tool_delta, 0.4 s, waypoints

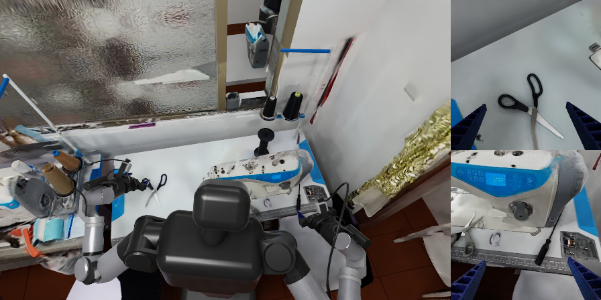R 394 1153 386, -26 57 78, 95 -1 32, 103. L -415 1177 550, 33 67 67, 92 -7 -39, 103. Camera 1369, 1 86 52, 100 -1 0

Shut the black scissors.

L470507552508459476500
